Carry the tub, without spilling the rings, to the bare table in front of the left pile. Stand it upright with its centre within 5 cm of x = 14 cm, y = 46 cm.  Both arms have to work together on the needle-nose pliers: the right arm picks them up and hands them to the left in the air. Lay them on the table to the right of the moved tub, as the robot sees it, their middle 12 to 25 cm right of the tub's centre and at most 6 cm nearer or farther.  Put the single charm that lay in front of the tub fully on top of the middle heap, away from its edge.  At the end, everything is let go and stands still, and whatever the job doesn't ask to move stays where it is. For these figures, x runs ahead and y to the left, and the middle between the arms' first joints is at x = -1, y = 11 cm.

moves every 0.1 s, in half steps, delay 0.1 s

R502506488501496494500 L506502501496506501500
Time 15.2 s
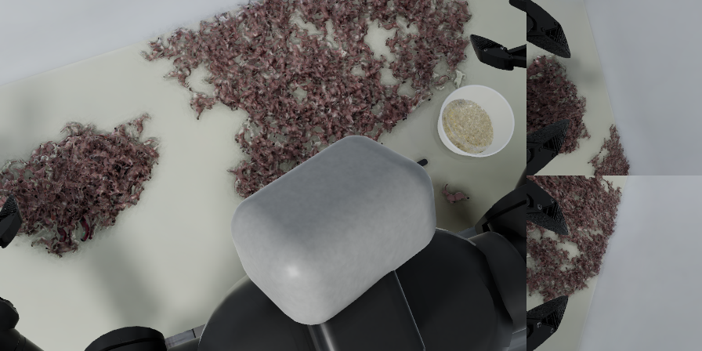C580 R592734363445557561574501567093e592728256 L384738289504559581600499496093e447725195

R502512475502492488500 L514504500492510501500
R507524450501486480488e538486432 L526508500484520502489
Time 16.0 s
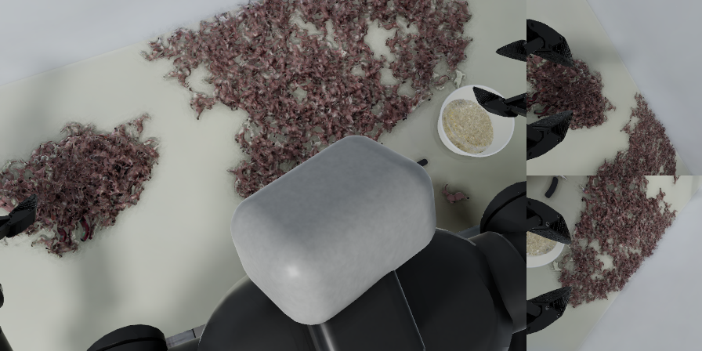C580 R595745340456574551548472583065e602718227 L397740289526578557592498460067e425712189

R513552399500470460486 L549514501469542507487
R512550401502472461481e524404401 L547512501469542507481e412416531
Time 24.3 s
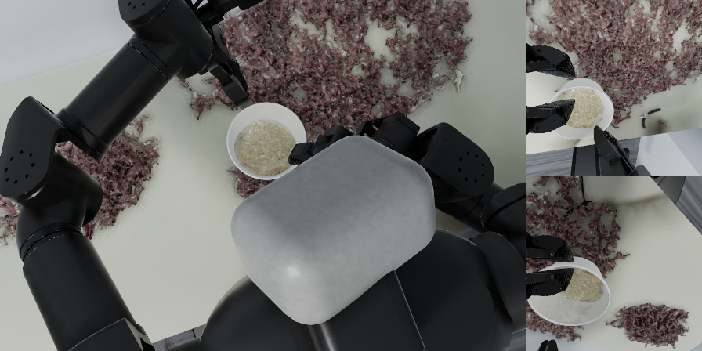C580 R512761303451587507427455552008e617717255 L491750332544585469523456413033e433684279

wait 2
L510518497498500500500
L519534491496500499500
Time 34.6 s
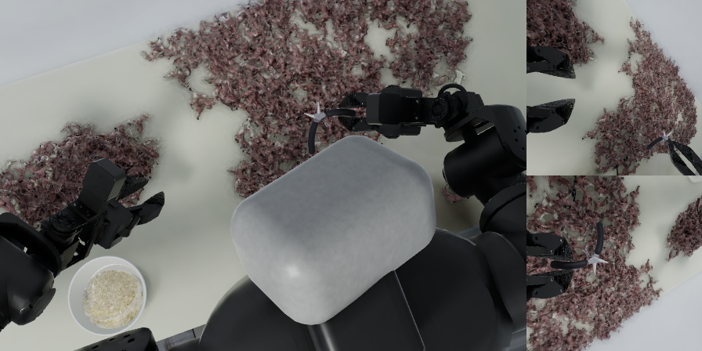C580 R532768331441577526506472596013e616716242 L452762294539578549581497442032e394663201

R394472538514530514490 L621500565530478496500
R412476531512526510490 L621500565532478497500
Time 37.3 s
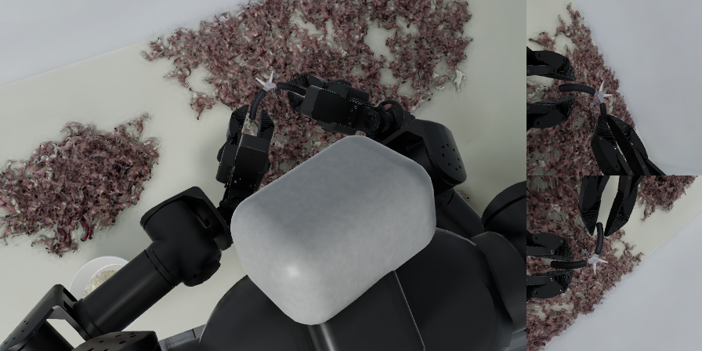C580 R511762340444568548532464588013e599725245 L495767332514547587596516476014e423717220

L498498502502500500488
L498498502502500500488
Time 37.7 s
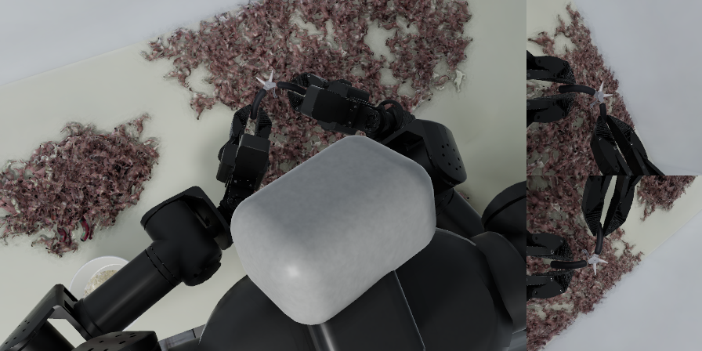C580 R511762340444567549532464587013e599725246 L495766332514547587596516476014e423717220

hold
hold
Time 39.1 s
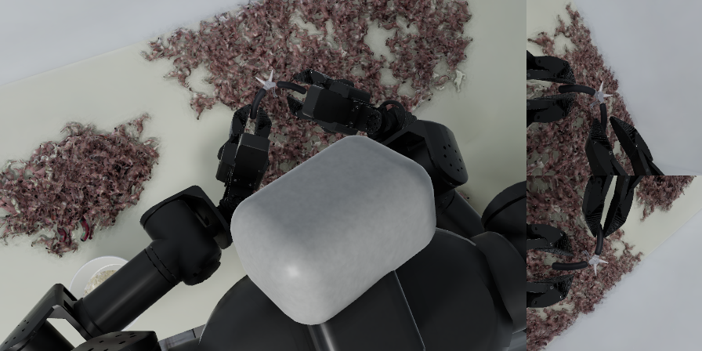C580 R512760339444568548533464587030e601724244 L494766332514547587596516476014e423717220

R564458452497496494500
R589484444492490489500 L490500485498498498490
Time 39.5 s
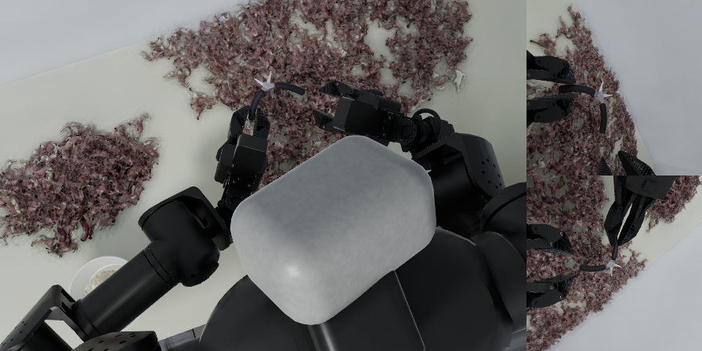C580 R525756330445572542526466591030e612717239 L493766331514548587596515477014e422716219

R623528445485484480500 L454506420487494496490
R619528444485482480500 L441506402485492496490
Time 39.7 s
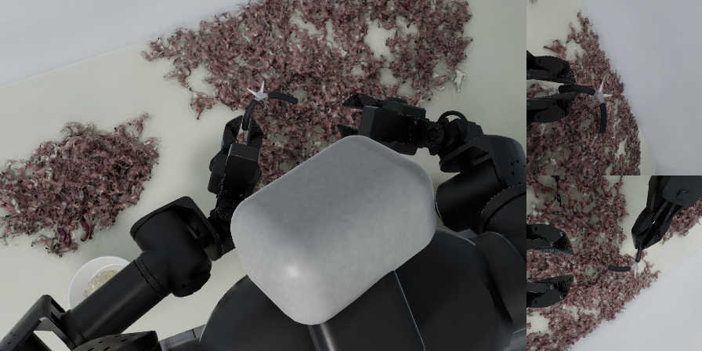C580 R539759322448578533516471594030e622708234 L488767322512551585597513478014e417712213

R623530443485484478500 L436506394485490496490e456442420
R623530443485484478500 L438510386483490496490e458434419
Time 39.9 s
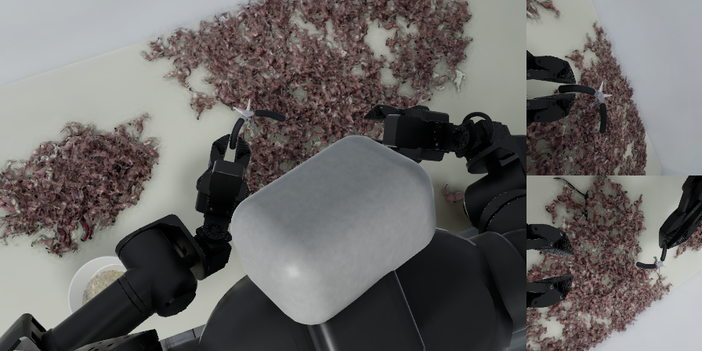C580 R547761318450582528510474596030e627702231 L483767315511554583597511480014e414708208

R623532443483484478500e530430457 L444512381481490497490
R625532443483484478505e522434460 L453514378481492497490
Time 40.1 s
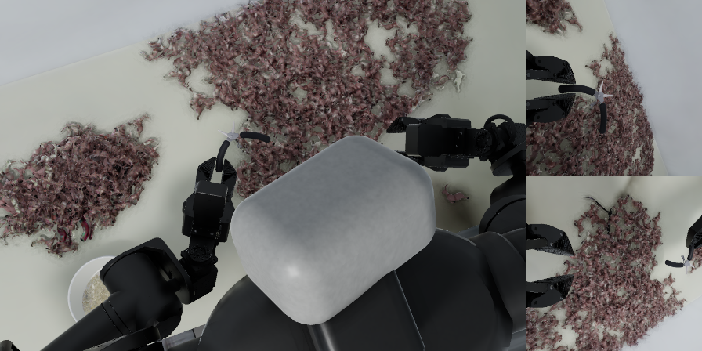C580 R562765311456588518499480598030e632694226 L475768301508560580598508484014e408699199

R623530443485486480505 L461516374483492496490
R623530441485486480505 L470522369481492497490
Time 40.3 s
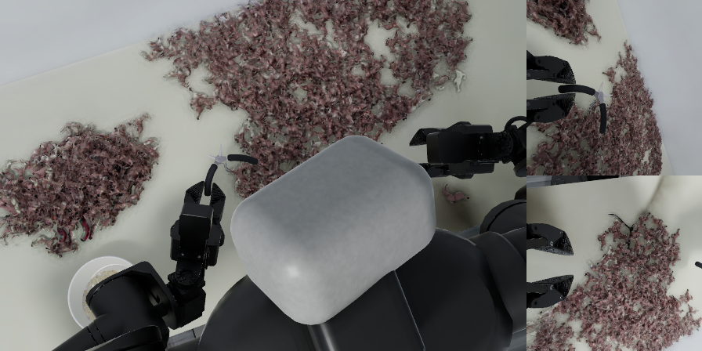C580 R570767307459591512494484599032e633689224 L472768293507563578599506486014e405693195

R622530439483484480500 L480526364481492495490
R615538442483484480500 L486524365481492495490
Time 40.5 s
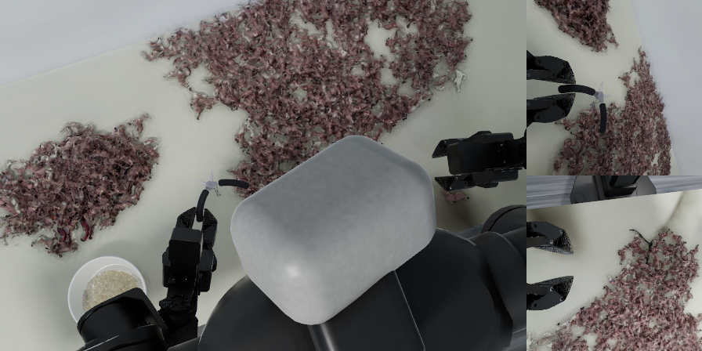C580 R582770301465593506488489599035e636683222 L469770280505567574599504489014e402685192

R607544446485486480500 L488526362479492497490
R557558461490492487500 L490536376483492496490
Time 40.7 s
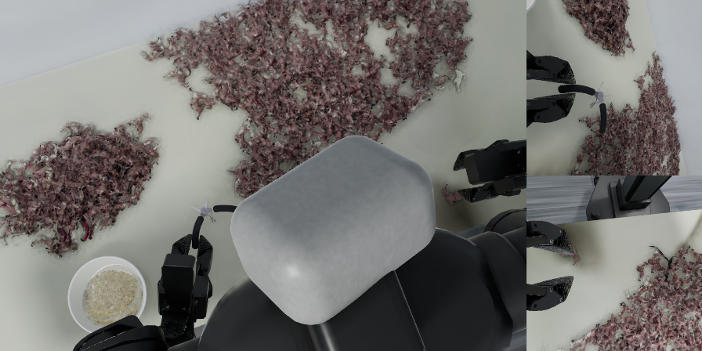C580 R592773296471596499482496598035e637678222 L467772268504571570600502492014e400679190

R513570478495496495500 L491546388485494496490
R488554490 L493566426488496498490
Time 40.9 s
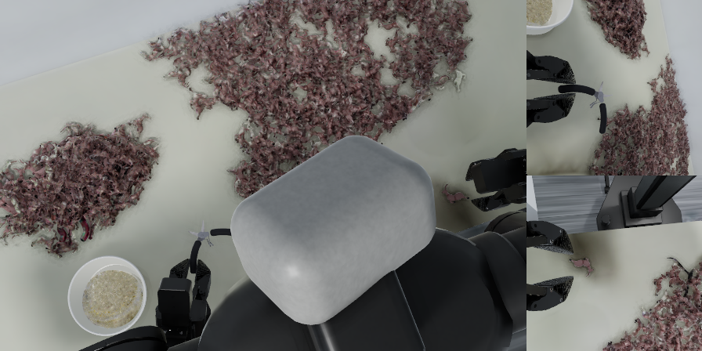C580 R597781293475597496479499598035e639678223 L466777255503575566600500496014e400676188

R491532495 L499574464494500499490
R496514499 L501560492
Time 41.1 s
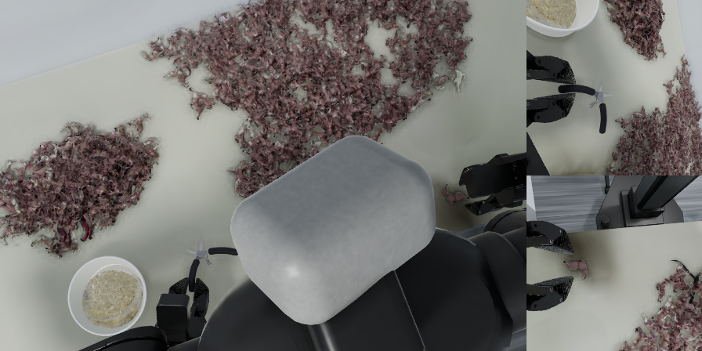C580 R596785292475597495478499598035e639679225 L465784250503577564600500496014e402678187

R498506498 L500546498e523530478
L502528500e519520481
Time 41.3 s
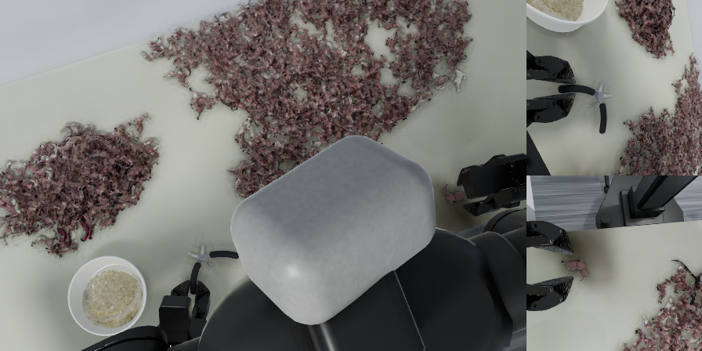C580 R596785292475597495478500598035e639679225 L465788251503576565600500495014e404681185

L499520496
L502510498
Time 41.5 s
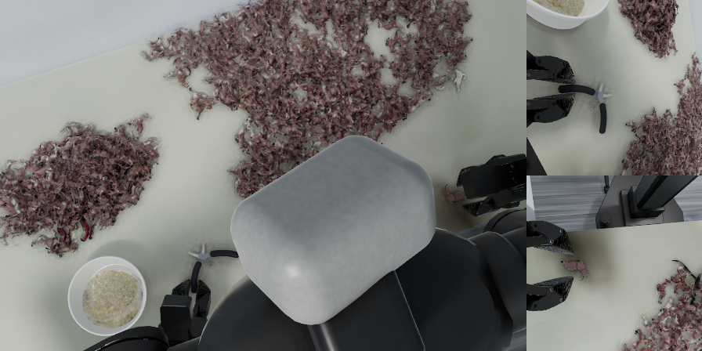C580 R596785292475597495478500598035e639679225 L465790250503576564600500496014e405683184

L502506498
L504502497
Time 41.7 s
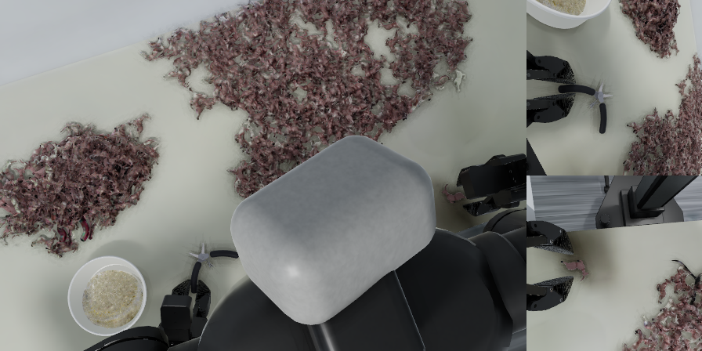C580 R596785292475597495478500598035e639679225 L465791250503576564600500496014e405683184

hold
hold
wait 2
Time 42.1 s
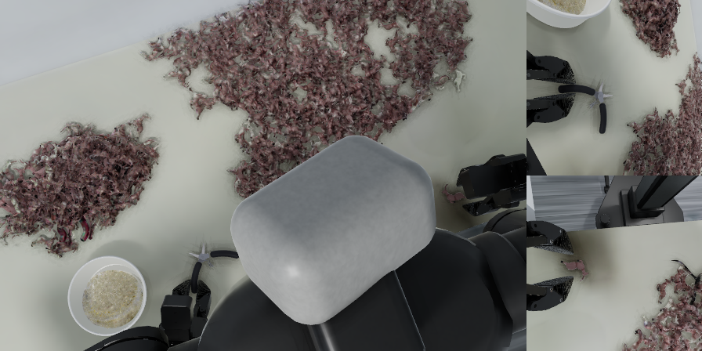C580 R596785292475597495478500598035e639679225 L465791250503576564600500496014e405683183

hold
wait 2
R498512500 L500500500500500500519
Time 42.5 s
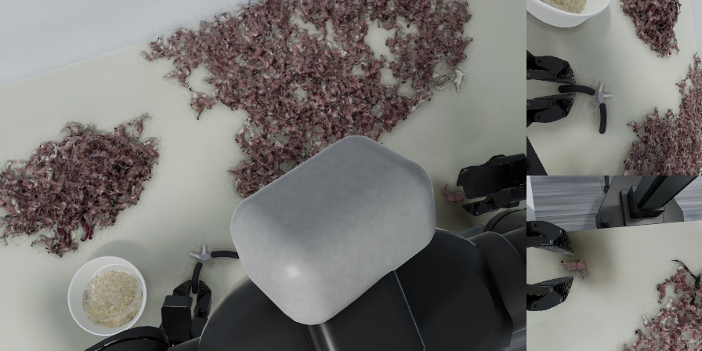C580 R596785292475597495478500598035e639680225 L465791250503576564600500496014e405683183

R494526499 L500500500500500500519
R491526497 L500500500500500500517
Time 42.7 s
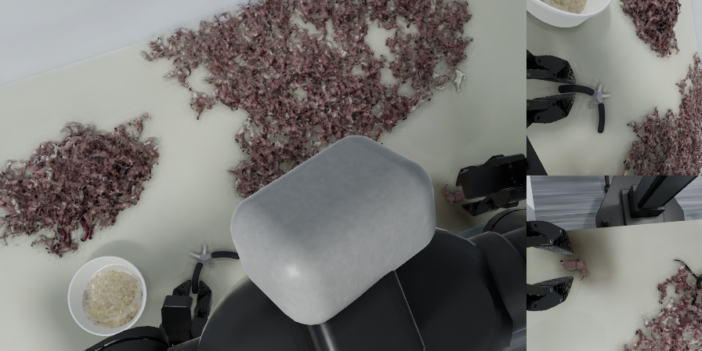C580 R596787292475597495478499598035e639680226 L465791250503576564600500496020e405683183

R491520497498498500500 L500500500500500500507
R496514499
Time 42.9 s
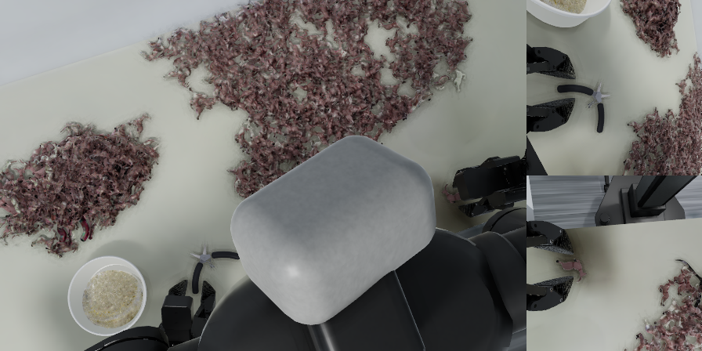C580 R595790292475597495478500598035e639681227 L465791250503576564600500496031e405683183

R498512500
R498506500500500500464
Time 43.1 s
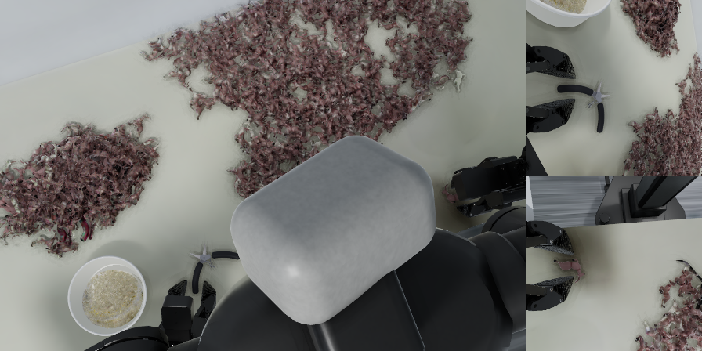C580 R595791292475597494478500597035e639682228 L465791250503576564600500496031e405683183

R498502500500500500464
R498500500500500500473
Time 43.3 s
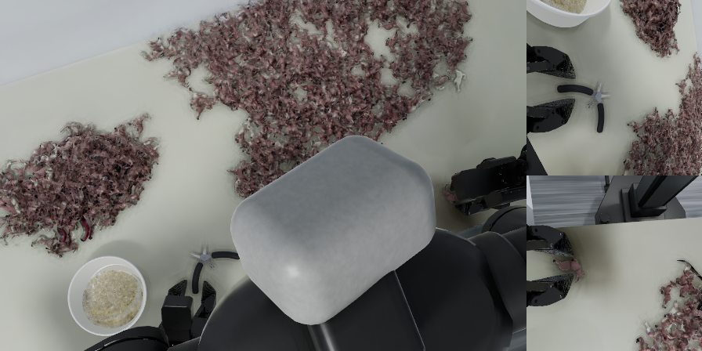C580 R595791292475597494478500598023e639682228 L465791250503576564600500496031e405683183

R498500500500500500483
R498500498500500500483
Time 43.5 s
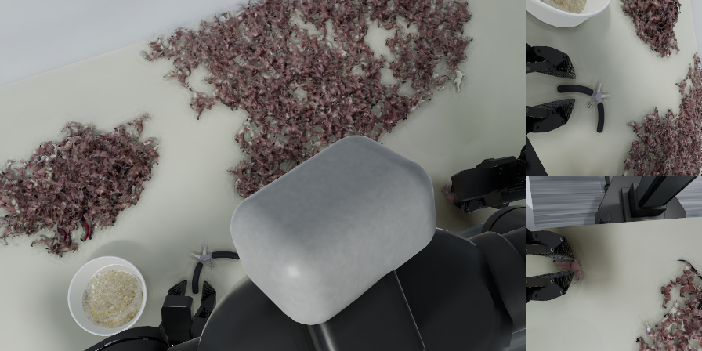C580 R595792292475597494478500598018e639682228 L465791250503576564600500496031e405683183

R500500498500500500483
R500480498 L500486498
R500460498 L499470494
R500436500 L500444488500500500520
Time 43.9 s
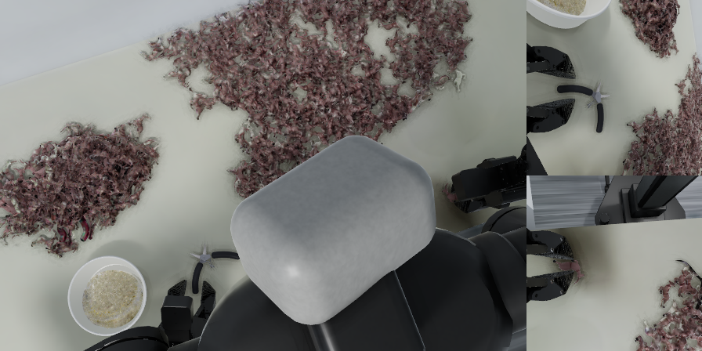C580 R594789292475597494478500597018e639681227 L465789250503576565600500496031e405682184

R500424500 L502426484498500500520
R500440502 L504424483498500498540
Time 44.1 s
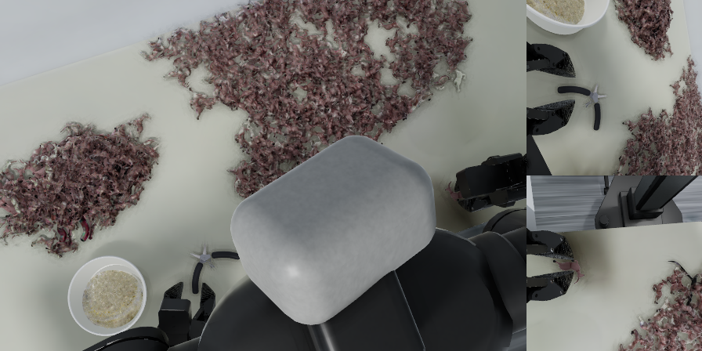C580 R594781291475597494478500597018e639678224 L465781248502576564600501497046e402677185

R502462502 L502430486500502498538
R502484500 L500452488500502500538
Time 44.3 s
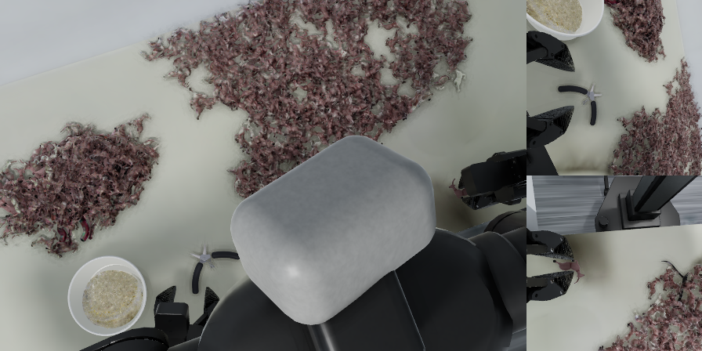C580 R594777292475597494478500597018e639677223 L465776248502576564600500497063e400673187

R502494498 L501472490500500500523
L501488494500500500511
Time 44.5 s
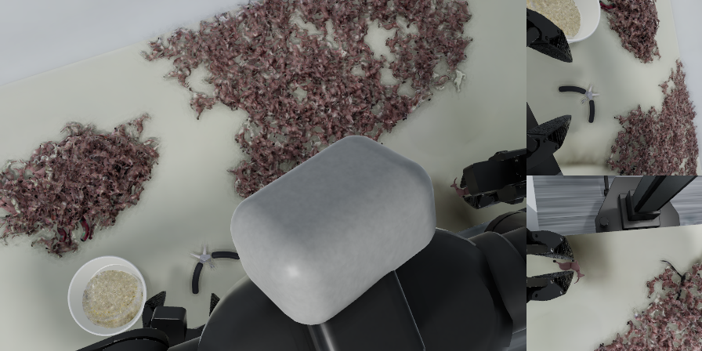C580 R594776292475597494478500597018e639676223 L465772247502576565600500496086e398669188

L501496496
hold
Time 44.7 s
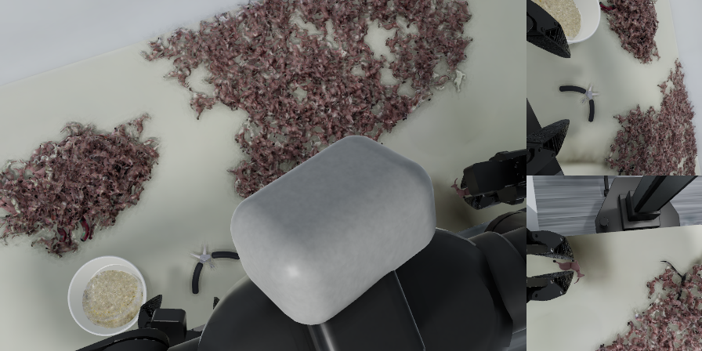C580 R595776292475597494478500598018e639676222 L465771246502576565600500496093e398669189

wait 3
R486498512
R471498523
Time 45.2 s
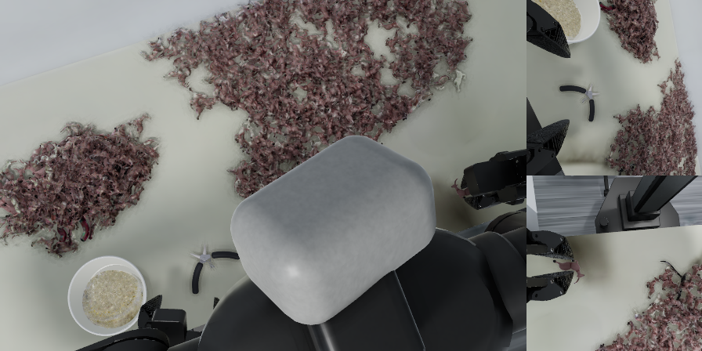C580 R594776292475597494478500598018e639677223 L465771246502576565600500496093e398669189

R442496547
R422496562
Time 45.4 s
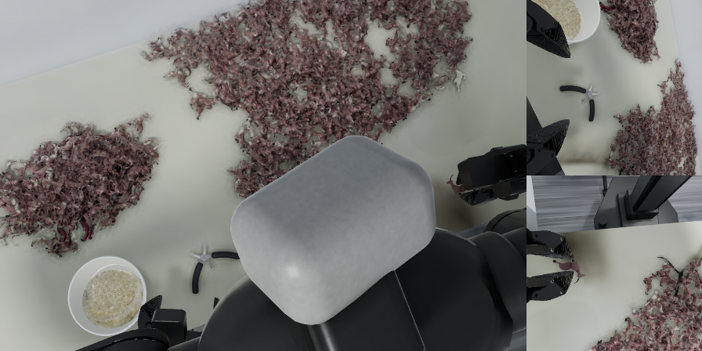C580 R590776295476597493479501598018e640681228 L465771246502576565600500496093e398669189

R402494577
R393494583
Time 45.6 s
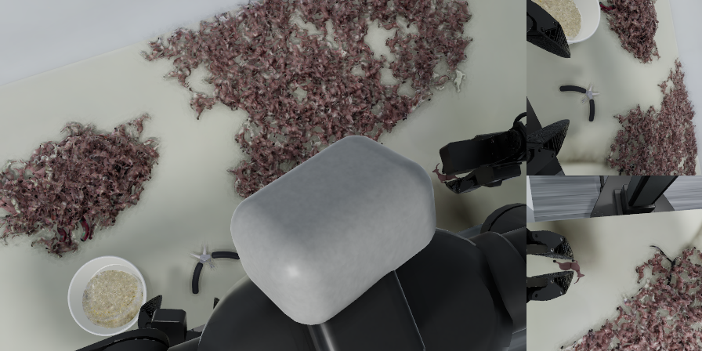C580 R581776302476597494480501598018e640687238 L465771246502576565600500496093e398669189

R390492587
R392492589
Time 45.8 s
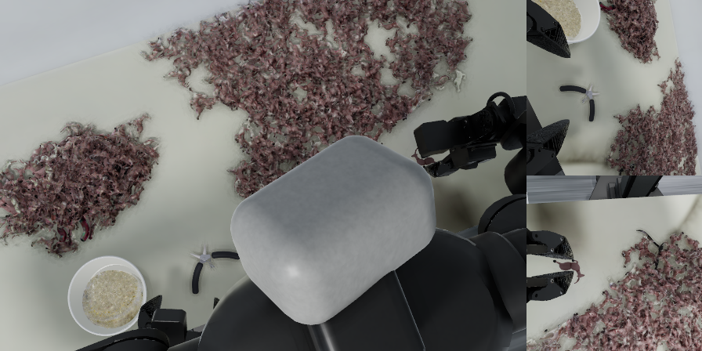C580 R571775310475597493479501598018e638693251 L465771246502576565600500496093e398669189

R394492591e442572624
R394492591e426570612
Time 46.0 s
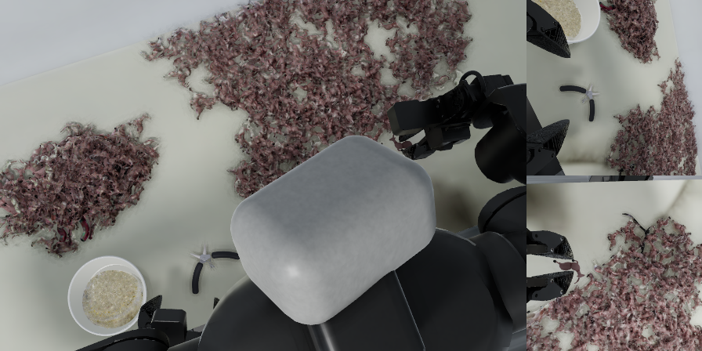C580 R563775316476597493479501598018e635699261 L465771246502576565600500496093e398669189

R390492589
R392492591
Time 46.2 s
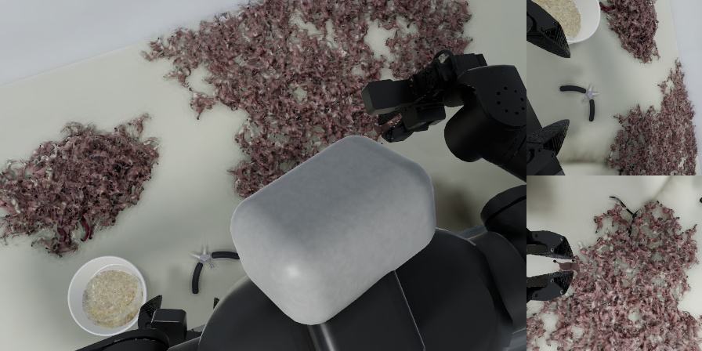C580 R553774325475597493478501598018e627706271 L465771246502576565600500496093e398669189

R396494588
R398496588
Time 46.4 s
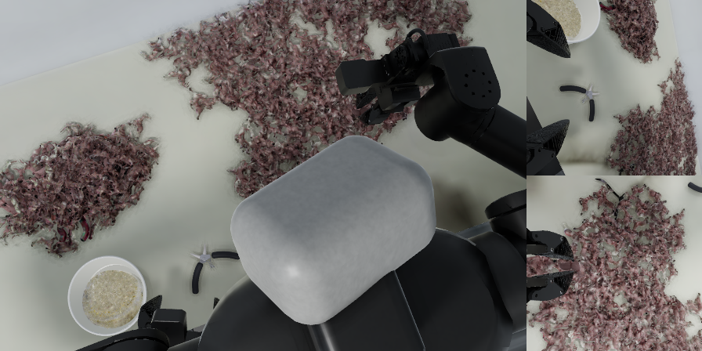C580 R540774335475597494478501598018e616711283 L465771246502576565600500496093e398669189

R430526561
R463554536e463508526
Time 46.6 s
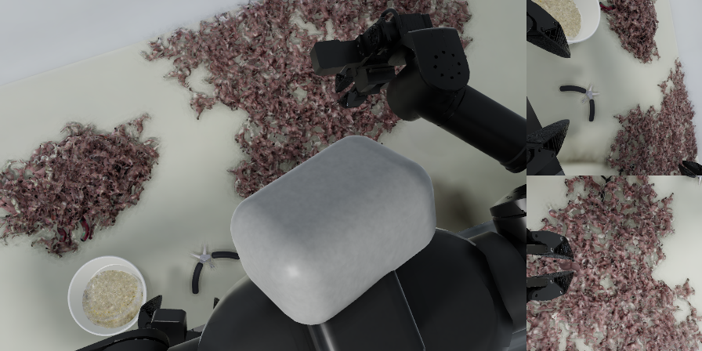C580 R533775340475597494478500597018e610713288 L465771246502576565600500496093e398669189

R491562509e489504506
R501548504
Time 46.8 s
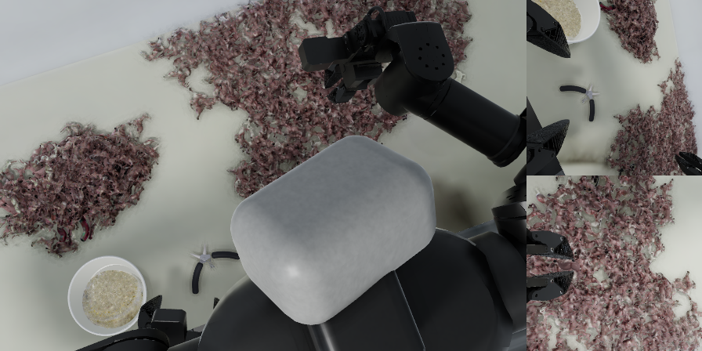C580 R530782343475597494478500598018e606714290 L465771246502576565600500496093e398669189

R500532502
R502524498
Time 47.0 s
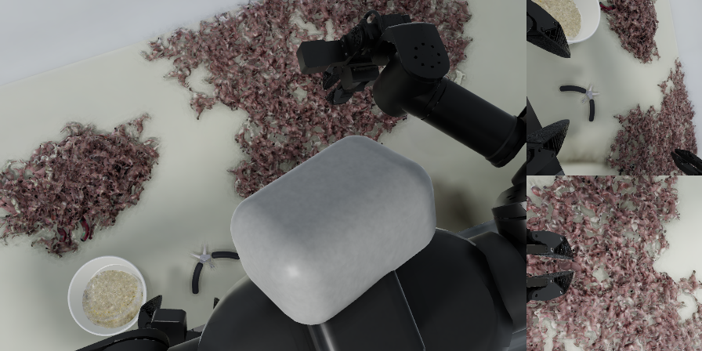C580 R530785343475597494478500598018e605715290 L465771246502576565600500496093e398669189

R502512498
R502506500
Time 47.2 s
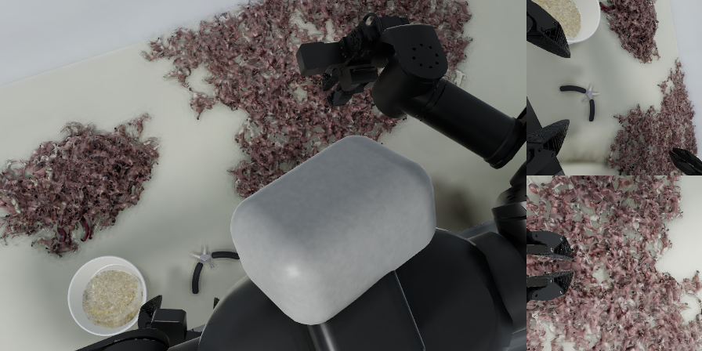C580 R530786343475597494478500598018e605715289 L465771246502576565600500496093e398669189

hold
hold
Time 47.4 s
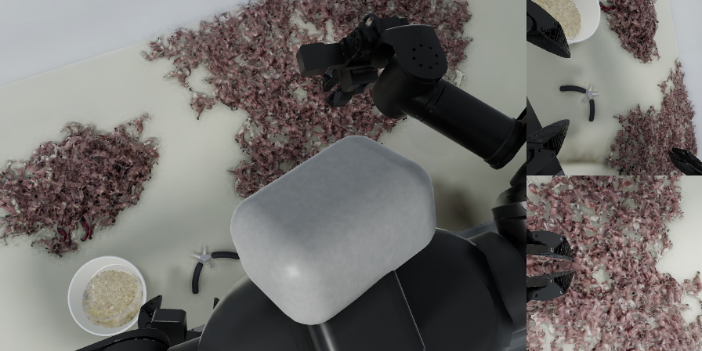C580 R530786343475597494478500598018e605715289 L465771246502576565600500496093e398669189

R500502502500500500517
R500502502500500500517
R500500502500500500515
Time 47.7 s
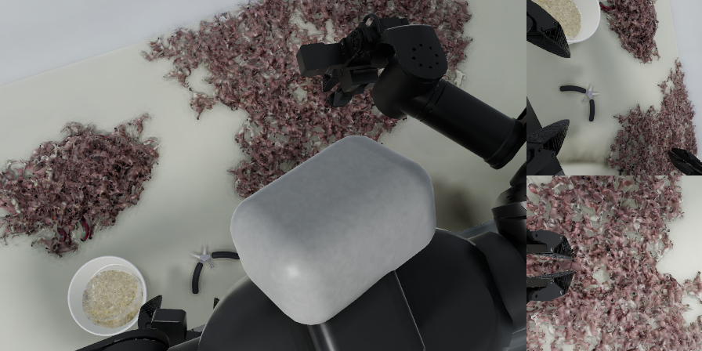C580 R530787343475597494478500598027e605715289 L465771246502576565600500496093e398669189

R500500500500500500507
hold
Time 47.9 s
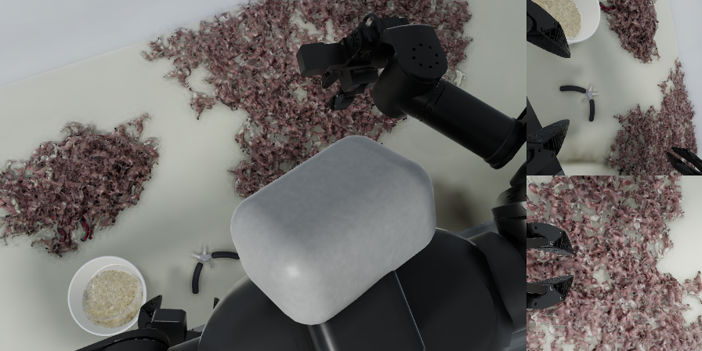C580 R530786343475597494478500598033e605715289 L465771246502576565600500496093e398669189

hold
hold
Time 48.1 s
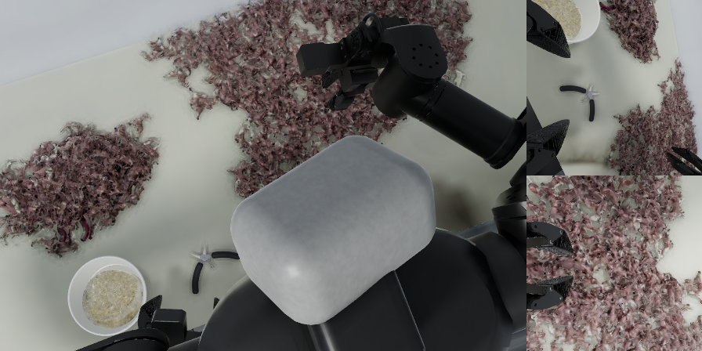C580 R530786343475597494478500598034e605715289 L465771246502576565600500496093e398669189

hold
R504484501
R509470503
R515442508502500500518
